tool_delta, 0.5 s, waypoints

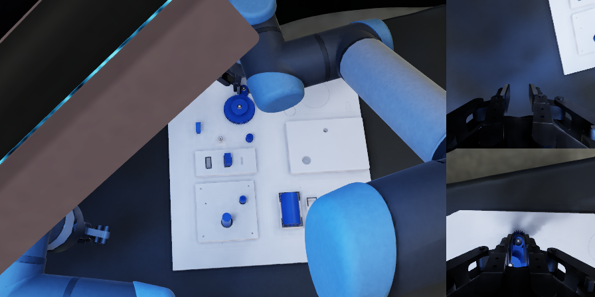R 41 1017 485, 0 100 0, 100 0 6, 14. L -220 860 165, 2 100 10, 98 0 -19, 27. Camera 1058, 0 94 33, 100 0 0

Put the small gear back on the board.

R499503464500501500486 L500500500500500500501
